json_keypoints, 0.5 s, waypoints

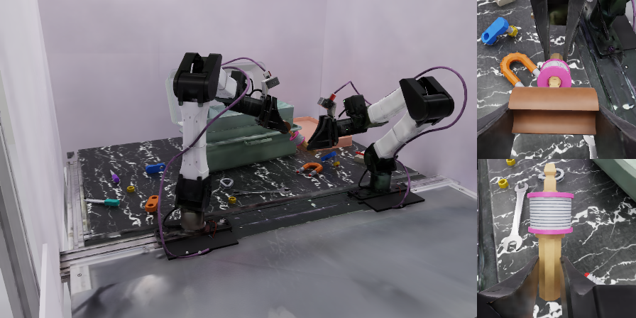R 182 -153 123, 27 95 -15, 95 -29 -15, 20. L 217 -68 188, -30 -92 -27, -95 26 17, 68. Camera -919 553 583, 86 -35 -37, -38 -93 0
{"right": {"points": [150.1, -267.2, 141.2, 163.2, -147.3, 125.8, 200.7, -158.7, 119.9]}, "left": {"points": [252.6, 41.6, 220.9, 175.1, -56.8, 195.5, 258.8, -79.7, 181.0]}}

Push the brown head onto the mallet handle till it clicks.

{"right": {"points": [149.9, -267.3, 140.9, 172.5, -150.2, 123.8, 191.4, -156.0, 120.7]}, "left": {"points": [251.1, 35.5, 216.2, 193.9, -69.0, 189.2, 238.1, -81.1, 181.9]}}
